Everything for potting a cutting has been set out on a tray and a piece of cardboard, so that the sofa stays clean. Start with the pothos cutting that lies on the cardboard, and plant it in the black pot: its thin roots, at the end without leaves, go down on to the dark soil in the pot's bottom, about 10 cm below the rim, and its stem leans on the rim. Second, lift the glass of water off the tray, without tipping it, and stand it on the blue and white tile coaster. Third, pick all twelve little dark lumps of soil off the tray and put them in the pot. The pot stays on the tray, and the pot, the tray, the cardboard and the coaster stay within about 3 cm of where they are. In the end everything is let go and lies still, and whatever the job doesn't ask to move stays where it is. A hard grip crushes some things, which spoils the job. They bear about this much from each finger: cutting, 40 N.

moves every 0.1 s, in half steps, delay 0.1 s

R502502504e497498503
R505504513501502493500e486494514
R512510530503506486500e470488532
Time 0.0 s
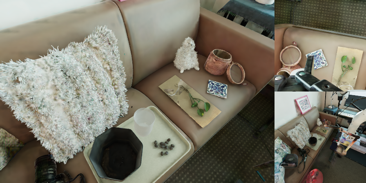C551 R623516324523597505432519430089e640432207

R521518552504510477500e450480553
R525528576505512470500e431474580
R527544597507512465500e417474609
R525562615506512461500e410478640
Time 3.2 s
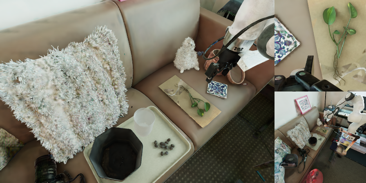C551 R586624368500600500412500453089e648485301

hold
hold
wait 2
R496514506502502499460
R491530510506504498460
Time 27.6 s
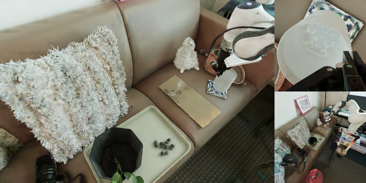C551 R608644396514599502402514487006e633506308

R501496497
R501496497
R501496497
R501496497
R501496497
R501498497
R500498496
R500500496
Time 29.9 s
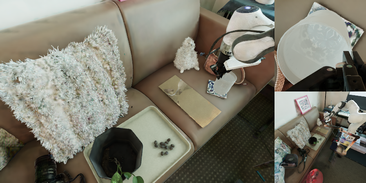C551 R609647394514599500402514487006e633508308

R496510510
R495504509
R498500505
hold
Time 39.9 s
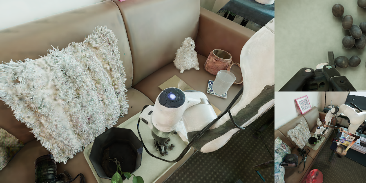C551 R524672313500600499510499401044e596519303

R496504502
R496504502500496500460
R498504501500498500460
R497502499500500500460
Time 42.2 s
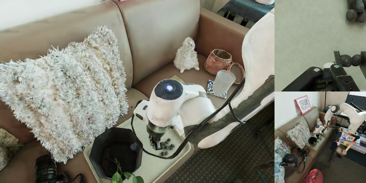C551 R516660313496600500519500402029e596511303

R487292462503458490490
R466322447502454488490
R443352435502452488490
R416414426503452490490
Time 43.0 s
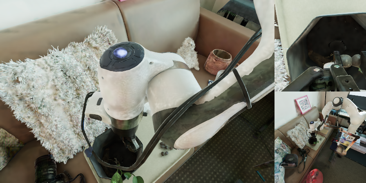C551 R491626298498600500556501417029e588491298

R492634507500496496490
R503626518
R499610520
R492578518
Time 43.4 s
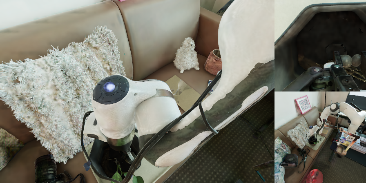C551 R488643294501600498560498420029e580505296

R490552517
R488524518505498502490
R490508517505498502490
R492498516507498501490
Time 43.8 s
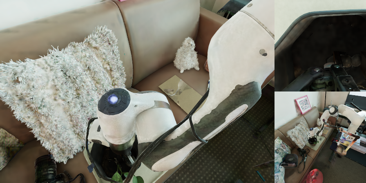C551 R488654295501600497559497420029e578514295

R495496515505498502490
R499496513
R501496513
R501496508
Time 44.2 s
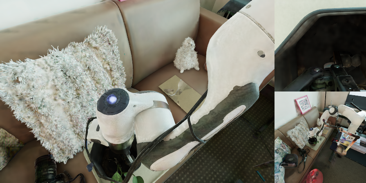C551 R488654296500600498560499420029e578515294

R502496506
R502496504
R503496501
hold
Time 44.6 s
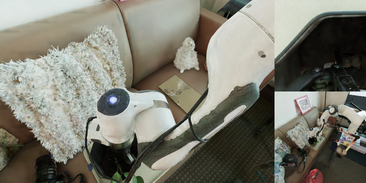C551 R488654297500600500561500421029e578515294

R500496496
R500496494
R500496494
R500498494
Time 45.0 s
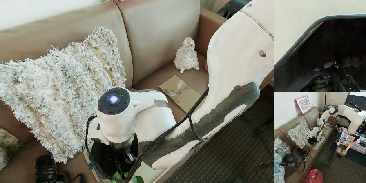C551 R487654297500600500560500420029e578515295

R502498495
R503500497
R504500498
hold
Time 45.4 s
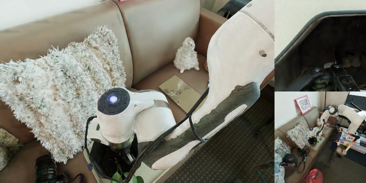C551 R487654297500600500560500420029e579515295

hold
hold
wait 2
R500484500501500497514
R500468500501500497510
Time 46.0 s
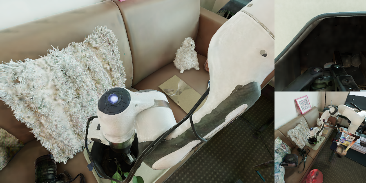C551 R488654296499600499560500420029e579514295

R503424501501500497510
R508382503
R531344511502504495500
R552322518504506494500
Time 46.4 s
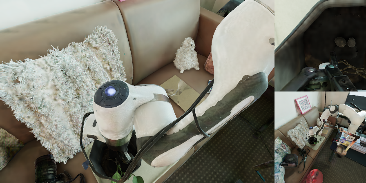C551 R485645296497600499560501420039e581509296

R610360533503518492500
R658404544501528491500
R691474550500540489500
R695522548497548493500
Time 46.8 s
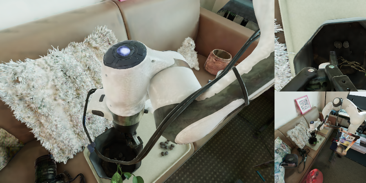C551 R492627301497600501555502416039e590494300

R663578540498552496500
R630614533499552498500
R589630522502548499500
R557636518500544500500
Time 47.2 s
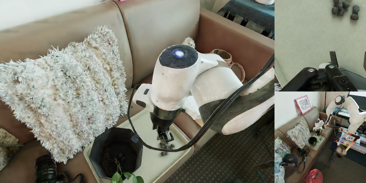C551 R522637309501600499529499404039e604491304

R530624516501538502500
R513612523503532501500
R500586526504522500500
R493564526504516500500
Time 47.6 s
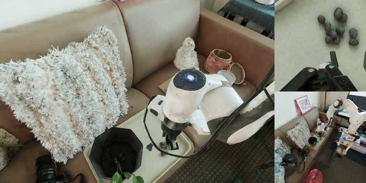C551 R530653309501600497510497401039e604500306

R489540526507510501500
R488524524507504501500
R490514523506502500500
R491510521
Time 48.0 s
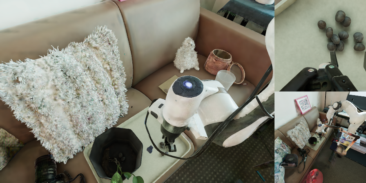C551 R530658310500600498505498400039e603505306

R491510521
R493510520
R493510516
R495508509
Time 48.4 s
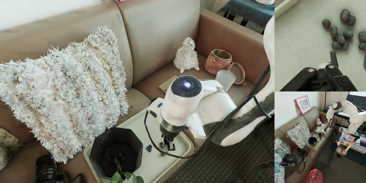C551 R530659311500600499505499400039e602505306

R497504503
hold
hold
hold
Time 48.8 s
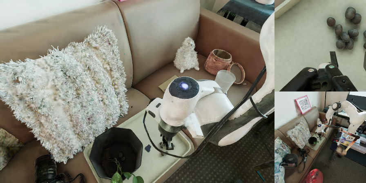C551 R529660312500600501505501400039e600506305

hold
hold
hold
R501512497
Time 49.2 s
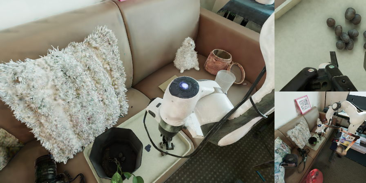C551 R529660312500600500504500400039e600506305

R501524497
R501546497
R499562498
R497564499
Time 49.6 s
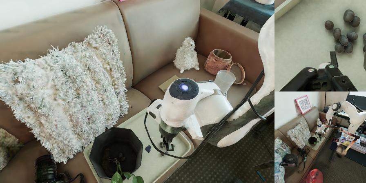C551 R530663312501600499503499400039e600508305

R494560502
R491546506
R490536508
R493522509503496503500
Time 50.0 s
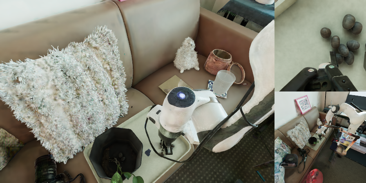C551 R530670311501600498502498400039e599514305

R493512509503496503500
R495506509504494500500
R497504508504494500500
R498504505504494500500
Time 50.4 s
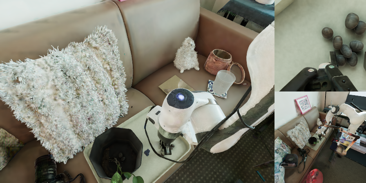C551 R530672311500600498501498400039e598517304

R498504505504494500500
R500504504503496501461
R499502503502498499461
R499502503500498500464
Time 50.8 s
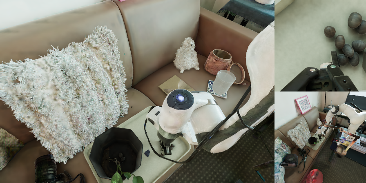C551 R529673312500600500504500400031e598517304

R499500503500500500474
R499500503500500500475
R499500503500500500475
hold
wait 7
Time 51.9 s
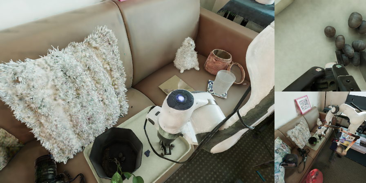C551 R529673312500600500504500400026e598517304

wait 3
R501484497
R501466497
R491420493500490500490
R480374489500480500490
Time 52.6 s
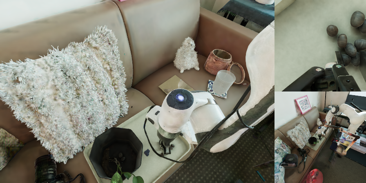C551 R529672312500600500504500400026e598516304

R473326481499466498490
R475298476500456494490
R473290466499450492490
R472292457500446489490
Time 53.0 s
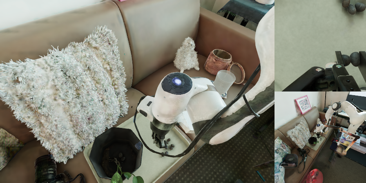C551 R518652312495600501521501402025e599504304

R449328443500442489490
R425362431500440489490
R398420425500444489490
R376466423500448489490
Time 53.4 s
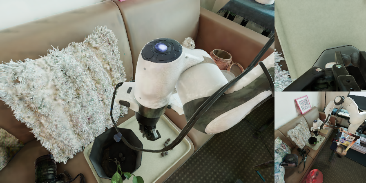C551 R504628307496600501548503412025e597490301

R391530439498460490490
R410580454497470493490
R451620475495484493490
R482642492494494496490
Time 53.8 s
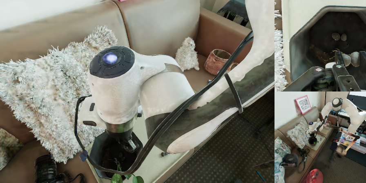C551 R487628297498600502566502425025e585495297

R500636504
R499620509
R493586509
R488556507
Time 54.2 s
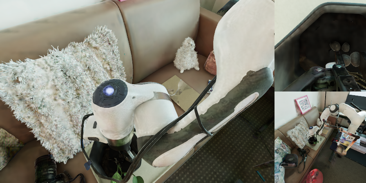C551 R488648296501600499567499426025e580510295

R487528505
R487508505
R491500506
R493496505
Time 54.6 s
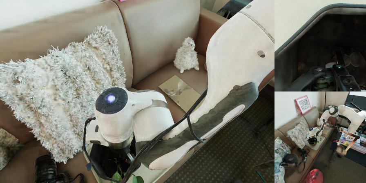C551 R487654296501600499566499425025e579515295

R497496503
R498496501
hold
hold
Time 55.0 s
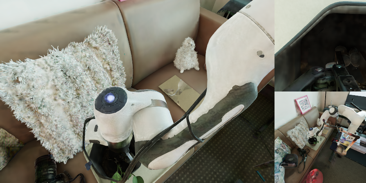C551 R486654296500600499567499425025e578516294

hold
hold
R501496502
R502496504
R501478502502500499514
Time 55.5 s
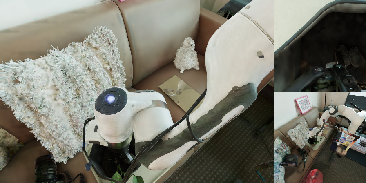C551 R486654296500600499567500426025e578515294

R501460502502500499512
R503408501501500497512
R507362495499500498505
R543334500
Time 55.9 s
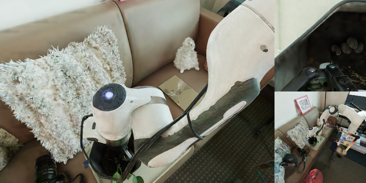C551 R484649298498600501568502427038e579511295

R585324507497508493500
R650370523496512491500
R697420532494516491500
R723476533493520492500
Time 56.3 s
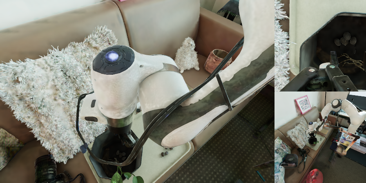C551 R491628303498600503567504426037e588495298

R721512529492522497500
R693560523496524500500
R662596516496524502500
R620620508498524501521
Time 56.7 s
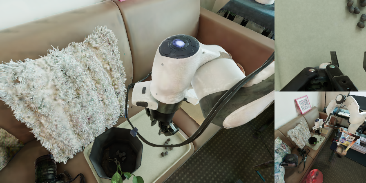C551 R522632312501600501559500420037e605487303

R582634501496522502521
R548626496497520503518
R526618500497518503508
R507592501498514505500
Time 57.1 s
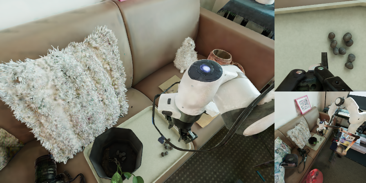C551 R540649314502600501552500415058e610494306

R494568502500512504500
R485542500500510504500
R480522499499508503500
R480512498499506503500
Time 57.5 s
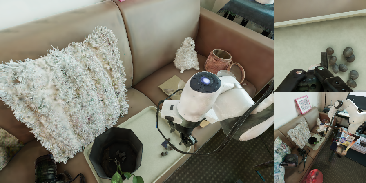C551 R543658315501600500549499413058e610502307

R481508497
R484508493
R485508491
R485508491
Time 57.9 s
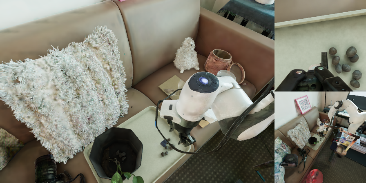C551 R542659316501600500548500412058e610503307

R488506492
R490502496
R496500500
hold
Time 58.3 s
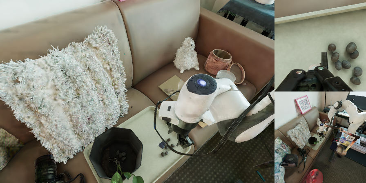C551 R541660315501600500547499411058e609504307

hold
hold
hold
hold
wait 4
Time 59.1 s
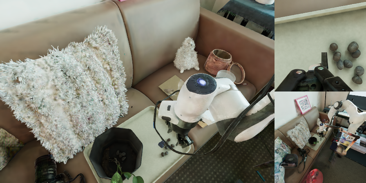C551 R540660315500600500546500411058e609505307

R501498497
R500498496
R502498495
R503500497
R504500498
hold
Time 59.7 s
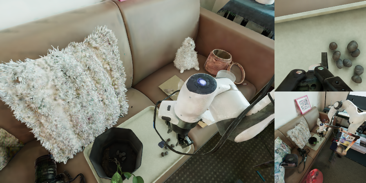C551 R540660315500600499546500411058e610505307

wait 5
R500514500
R500532500500502500500
R500546500
R499558503
R499562507
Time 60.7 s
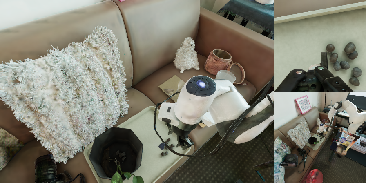C551 R541661314501600499546499411058e610506307

R496562510
R494556511
R492552512
R492540512
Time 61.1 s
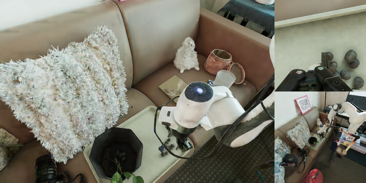C551 R542668313501600498545498411058e610512307

R489528511
R489520511
R492516512
R492514512
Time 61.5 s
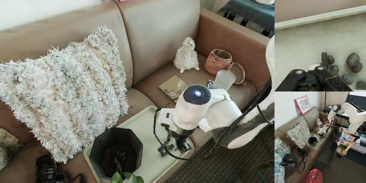C551 R542671313501600498545498411058e609515307

R494514511
R492512507
R493508503
R496504500
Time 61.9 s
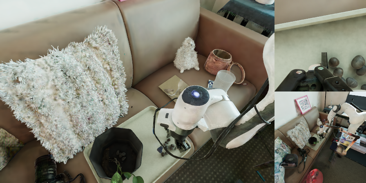C551 R541672315501600499546499411058e608516307

R498502501
hold
hold
hold
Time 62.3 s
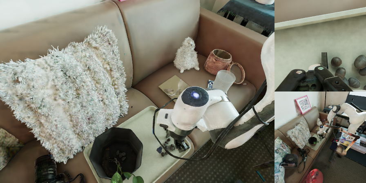C551 R540673315500600500546500411058e607516307

hold
hold
R501498497500502500460
R501498497500500500460
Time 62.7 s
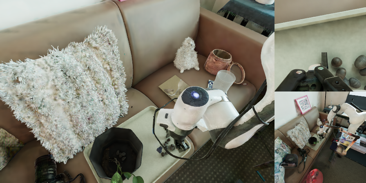C551 R540673315500600500545500411057e607516307

R501498497500500500460
R501498497500500500460
R501498497500500500466
R501498497500500500473
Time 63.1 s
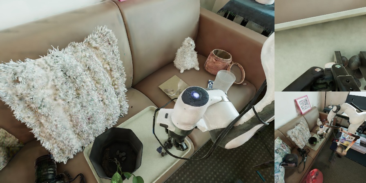C551 R540673315500600500545500411027e607516307

R501498497500500500473
R501498497500500500473
hold
hold
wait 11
